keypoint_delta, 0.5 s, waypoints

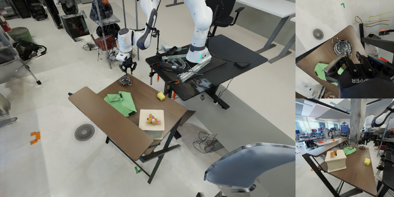R -152 799 958, 0 100 0, 95 0 30, 37. Camera 895, 0 76 65, 100 0 0

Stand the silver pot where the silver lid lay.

R502568503509500501496499497
